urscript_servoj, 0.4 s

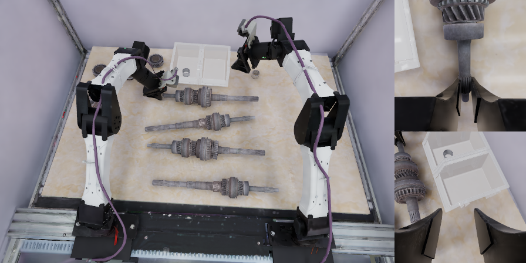R joints 9 138 130 -35 -46 -40, 580 -104 158, 38 80 -47, 92 -40 8, 55. L joints -7 142 123 -62 33 86, 504 187 24, 5 -56 -83, -99 5 -10, 17. Camera -81 16 840, 46 2 -89, 4 -100 0
servoj([0.1565, 2.4057, 2.2694, -0.6163, -0.7979, -0.6967]) # right
rq_move(101) # right
servoj([-0.1144, 2.4788, 2.1454, -1.0863, 0.5793, 1.4971]) # left
rq_move(207) # left

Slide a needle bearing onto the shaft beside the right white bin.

servoj([0.0761, 2.4787, 2.3528, -0.6642, -0.7137, -0.6257]) # right
rq_move(107) # right
servoj([-0.1265, 2.4673, 2.1371, -1.0774, 0.5554, 1.4750]) # left
rq_move(255) # left
